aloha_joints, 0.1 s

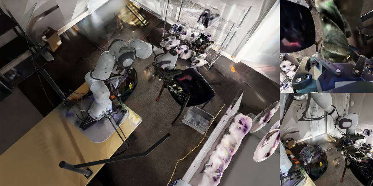R joints -16 29 -12 -109 9 136 -93, 552 -284 77, -3 2 -100, -87 50 4, 88. Camera -357 -661 1504, 38 29 -88, 61 -79 1
[-0.281, 0.509, -0.214, -1.900, 0.162, 2.369, -1.617, 1.00]

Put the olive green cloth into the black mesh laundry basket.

[-0.282, 0.516, -0.213, -1.893, 0.162, 2.367, -1.618, 1.00]
